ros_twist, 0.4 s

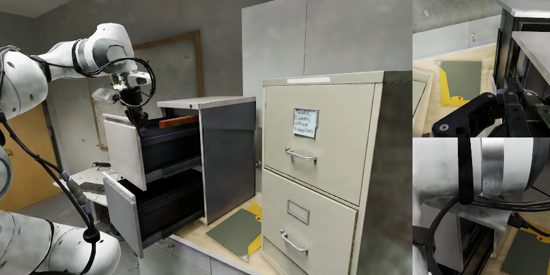R 317 67 607, 22 5 -98, 24 97 10, 0. Camera -184 -539 760, 81 53 -24, 54 -84 -5

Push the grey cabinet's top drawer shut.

twist: {linear: {x: -0.060, y: 0.074, z: -0.070}, angular: {x: -0.15, y: -0.03, z: -0.01}}
gripper: {position: 0.000}
